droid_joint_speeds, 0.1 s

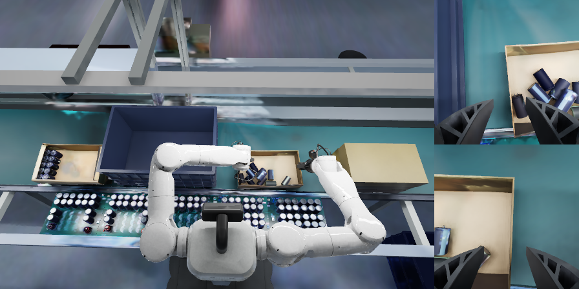R joints -12 -4 -4 -93 91 45 -4, 464 -451 210, 50 5 -87, 8 -100 -1, 46. L joints 163 85 -158 -90 -167 3 66, 467 -82 269, 46 -2 -89, -6 -100 -1, 46. Camera -155 -3 1369, 55 3 -84, 3 -100 -2

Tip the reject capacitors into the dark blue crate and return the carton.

[-0.02, -0.08, -0.02, 0.06, 0.03, -0.03, -0.04, 0.50, 0.10, 0.07, 0.06, 0.10, 0.03, -0.03, -0.04, 0.50]
